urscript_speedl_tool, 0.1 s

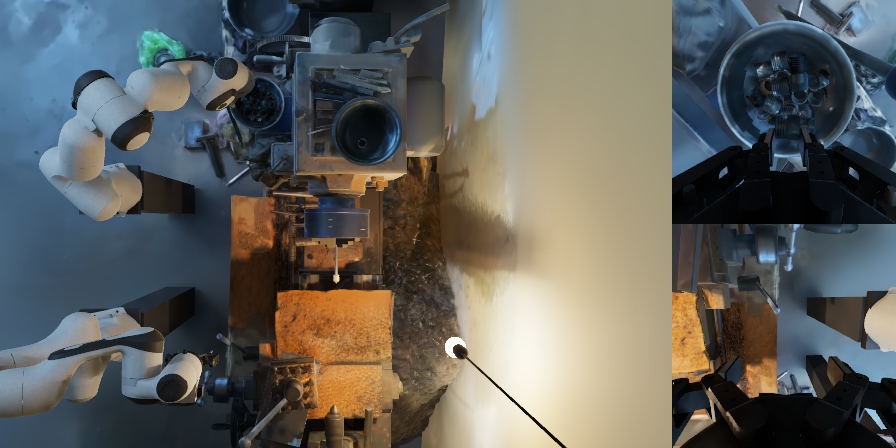R -370 1672 -392, -5 100 1, -100 -5 2, 85. L -230 1974 461, 14 99 3, -79 9 61, 24. Camera 1981, 3 100 0, 100 -3 0

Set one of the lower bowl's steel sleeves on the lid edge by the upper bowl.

speedl(in_tool([0.000, 0.000, 0.000, 0.00, 0.00, 0.00]), a=5) # right
rq_move(0) # right
speedl(in_tool([0.000, 0.000, 0.000, 0.00, 0.00, 0.00]), a=5) # left
rq_move(254) # left
